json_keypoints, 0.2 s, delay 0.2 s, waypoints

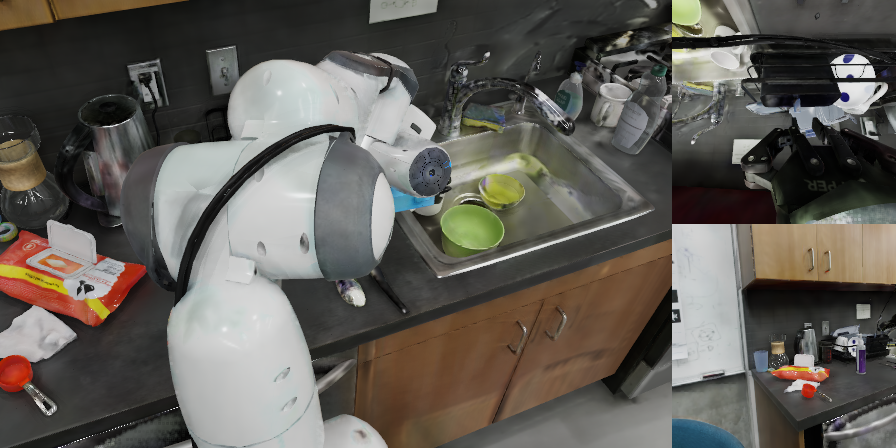R 611 -330 207, 87 -5 -49, 7 100 1, 29. Camera -219 35 881, 67 -26 -70, -35 -94 2
{"arm": {"points": [506.4, -323.1, 265.7, 608.9, -354.2, 206.3, 612.3, -305.1, 206.9]}}

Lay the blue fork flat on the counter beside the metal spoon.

{"arm": {"points": [526.2, -326.6, 265.5, 630.1, -359.0, 209.1, 634.1, -309.7, 210.0]}}
